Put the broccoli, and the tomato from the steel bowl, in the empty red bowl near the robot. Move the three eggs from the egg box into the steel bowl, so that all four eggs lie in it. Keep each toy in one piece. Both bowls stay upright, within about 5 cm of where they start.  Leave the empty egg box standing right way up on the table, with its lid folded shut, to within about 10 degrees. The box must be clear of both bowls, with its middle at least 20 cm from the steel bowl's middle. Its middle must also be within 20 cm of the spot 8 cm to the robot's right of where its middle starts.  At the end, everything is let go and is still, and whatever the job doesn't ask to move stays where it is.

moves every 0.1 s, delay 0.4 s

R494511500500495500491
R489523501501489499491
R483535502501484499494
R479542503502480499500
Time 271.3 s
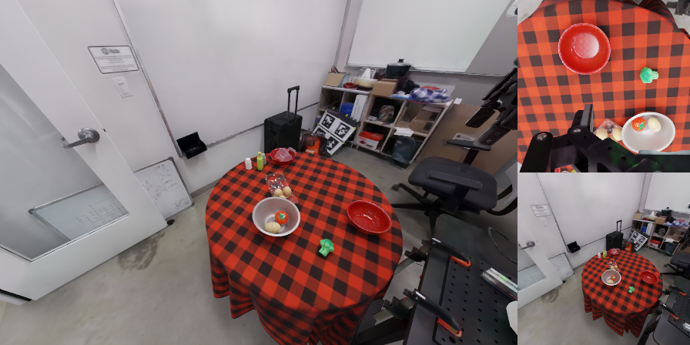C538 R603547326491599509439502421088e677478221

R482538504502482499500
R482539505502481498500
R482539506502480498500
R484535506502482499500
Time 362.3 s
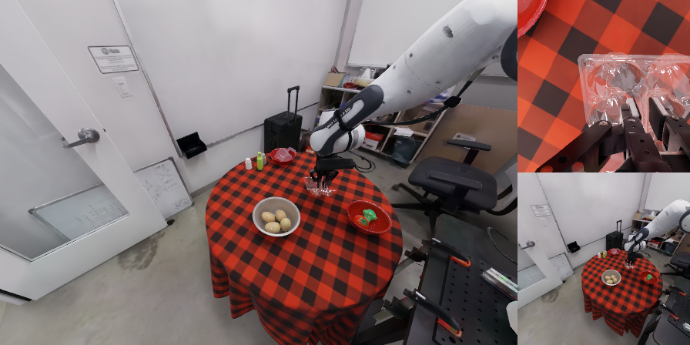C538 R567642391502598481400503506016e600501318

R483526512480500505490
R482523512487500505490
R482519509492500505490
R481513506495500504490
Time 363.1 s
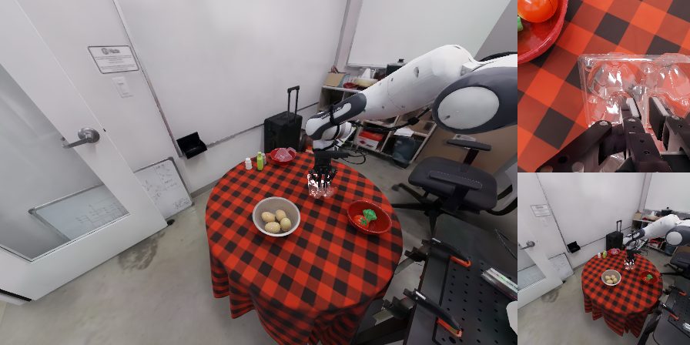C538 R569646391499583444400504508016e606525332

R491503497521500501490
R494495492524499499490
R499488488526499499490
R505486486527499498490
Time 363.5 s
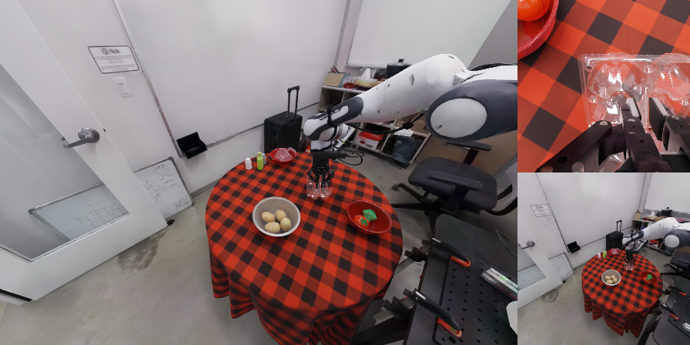C538 R566648392497583445400502508016e606528332

R509484483527499498490
R511484483527499497490
R511484484527500497490
R510485485527500497490
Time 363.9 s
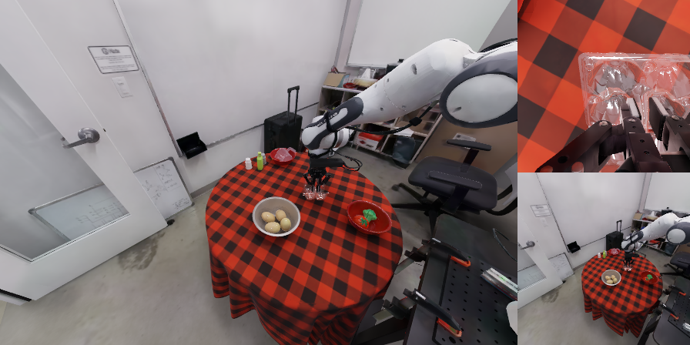C538 R562651393497594467400500509016e600516326

R509487486527500497490
R509489488527499498490
R508491491527499498490
R508492493527499498490
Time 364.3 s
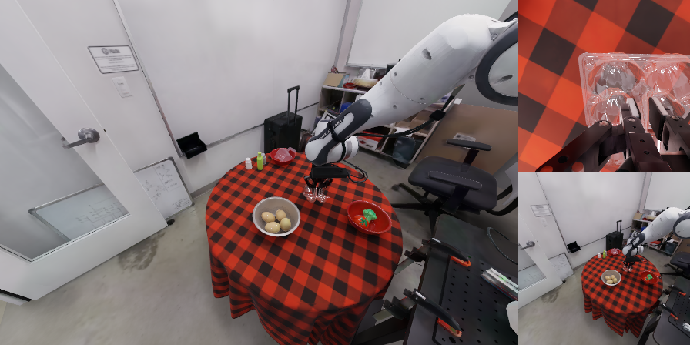C538 R562651390499600492400500509016e595505317

R507494496527499497490
R506496498527499497490
R504496501521499498490
R502498503518499499490
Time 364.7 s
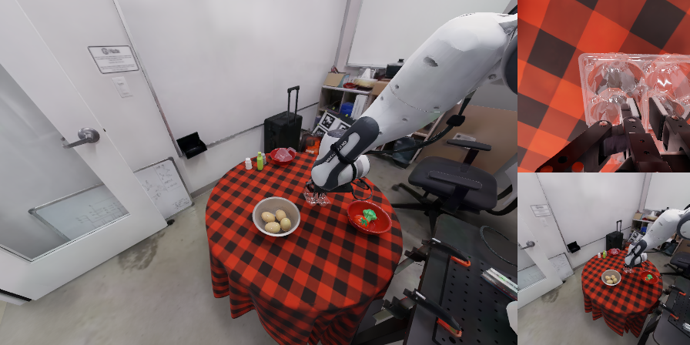C538 R563652387501599514400500509016e589502309

R502498507516499499490
R502499508516499499490
R502501507515499499490
R501500506512499499490
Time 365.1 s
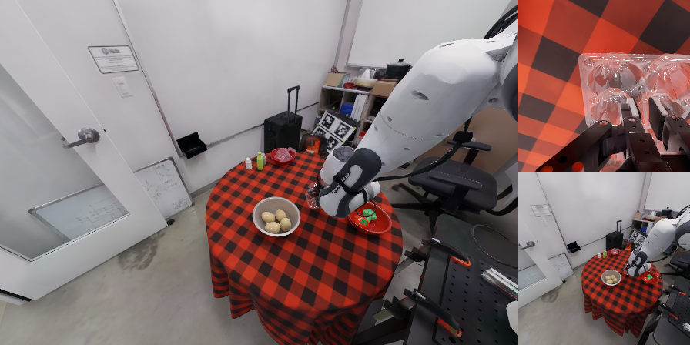C538 R564653384504593536400501509016e579506300

R501499505508499499490
R501498506506499499490
R501497506504499500490
R502497506504499500490
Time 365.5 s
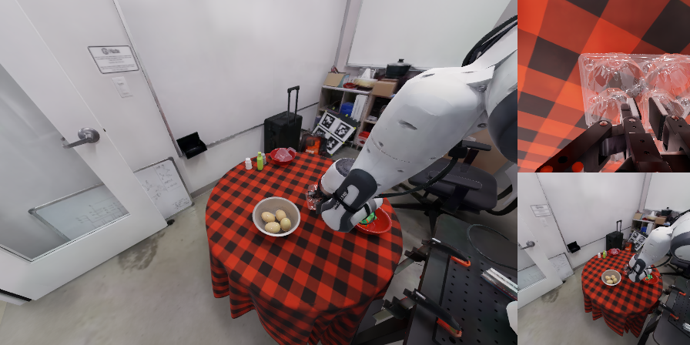C538 R564654385504589546400500509016e575510297

R502497506504499500490
R501498505503499500490
R501498504
R500498502
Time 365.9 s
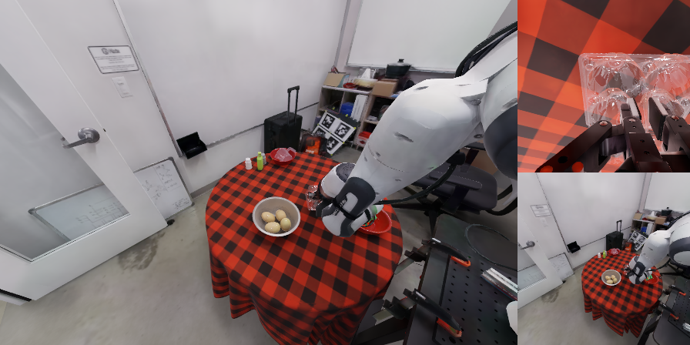C538 R564654385505587548400500509016e573512295

R499498501
R499498500
R498498500
R498498500
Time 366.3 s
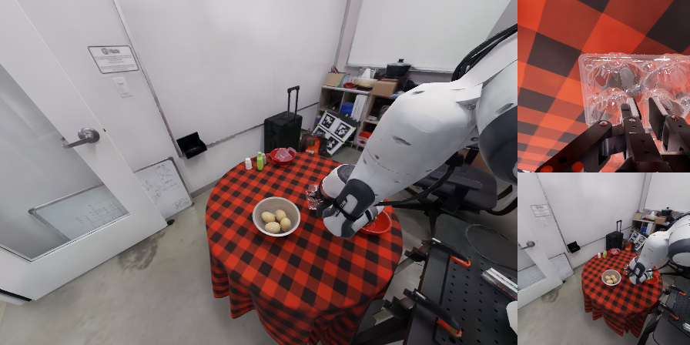C538 R565654386504586551400500508016e572513295

R498498500
R498498500
R498498500
R499498500
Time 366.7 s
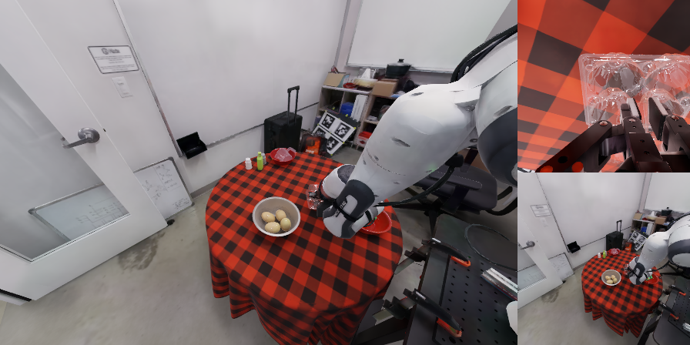C538 R564654386504586551400500508016e572513294

hold
R500499500500500500519
R500499500500500500519
R500499500500500500518
R500499499500500500510
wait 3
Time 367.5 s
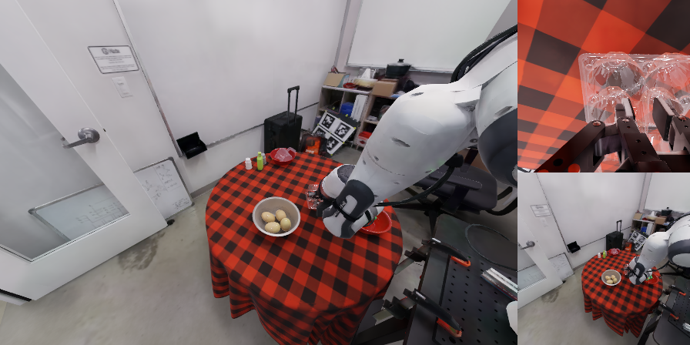C538 R564654387504586551400500508029e572513294

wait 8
R500491494
R500482489
R498465480498500500500
R497452473496500500500
R498441470489500500500
R500435469482500501500
R502439488477500502500
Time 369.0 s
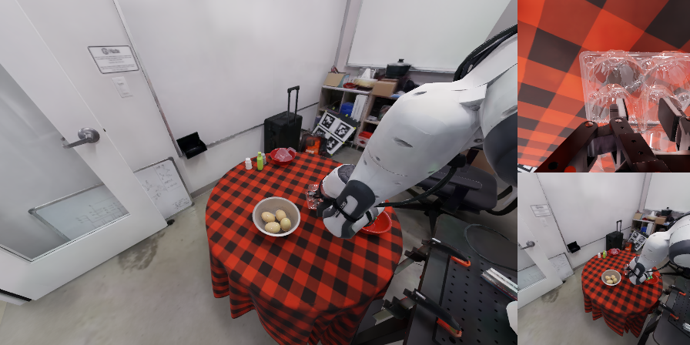C538 R564650385504585552400500508034e573509291

R504445508475500503500
R505462523478499503500
R506478532483499502500
R503492531487499501500
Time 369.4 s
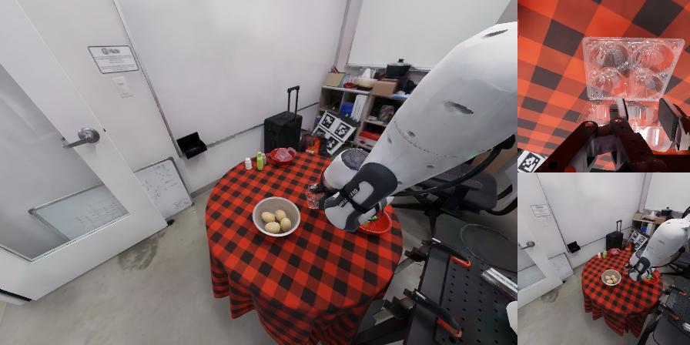C538 R563637380505589546400501508034e576498285

R498503526490499500500
R495507520492498500500
R494508518494498499500
R496509517495499499500
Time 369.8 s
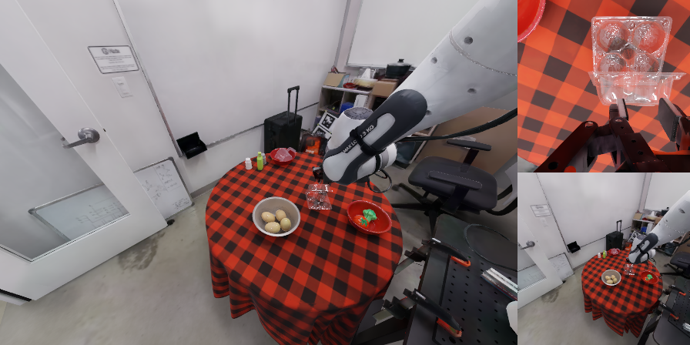C538 R565625386502596527400500509034e589485290

R497508517495499499500
R498508517495499499500
R499507517496499499500
R499507517496499499500
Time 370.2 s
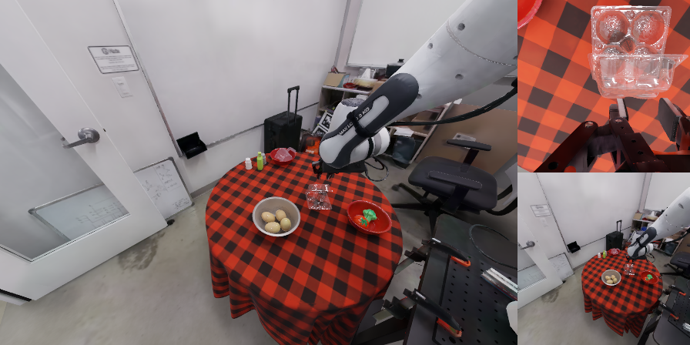C538 R565625390501598519400499509034e592485295

R499507514497499499500
R498507511
R498507508
R498507506
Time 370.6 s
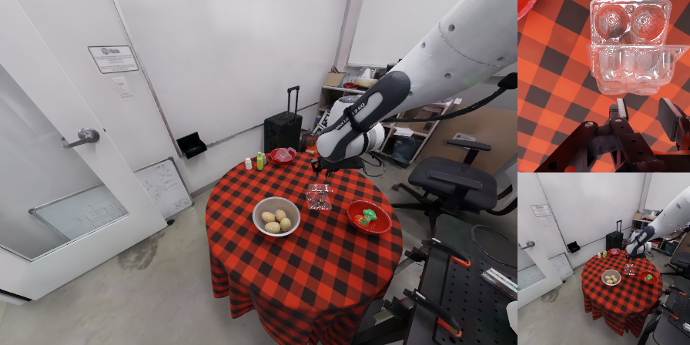C538 R565625394501599516400499508034e593487298

R498506505
R499506506
R500505506
R501503505
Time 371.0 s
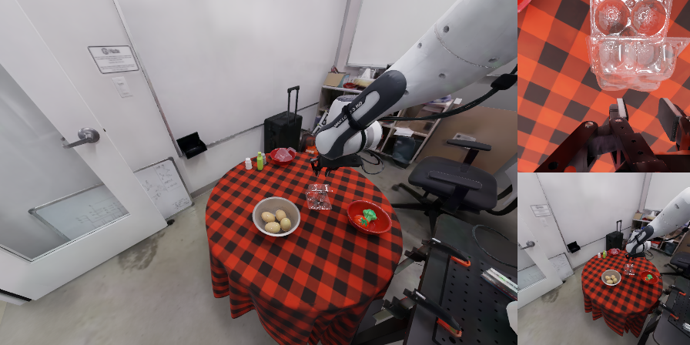C538 R565626395501599515400499508034e593488300

R500502503
hold
hold
R499499498
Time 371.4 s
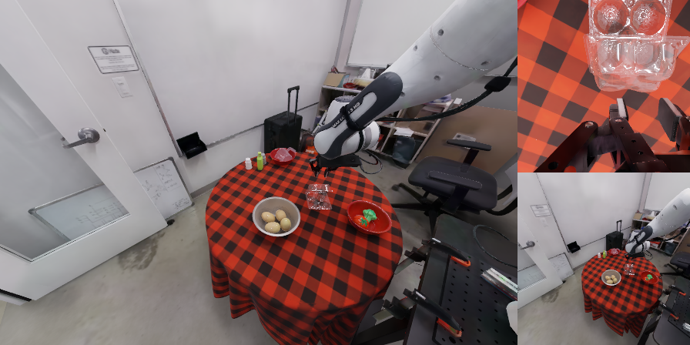C538 R565627396501599514400500508034e593489301

R500499498
R501499498
R501499498
R501499498
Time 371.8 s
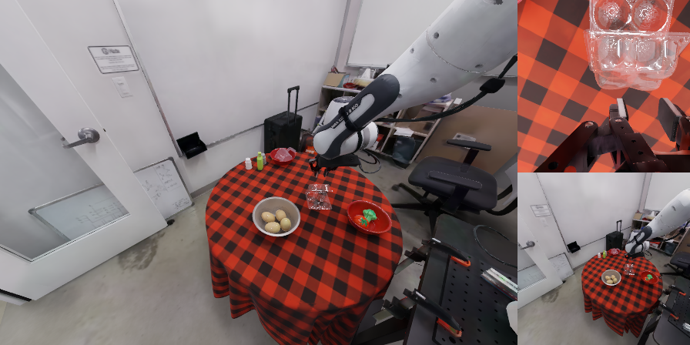C538 R565627397501599514400500507034e593490302

R501499498
R501499498
R501499498
R501507495497500500500
R501516491494499500500
R500522484491499501500
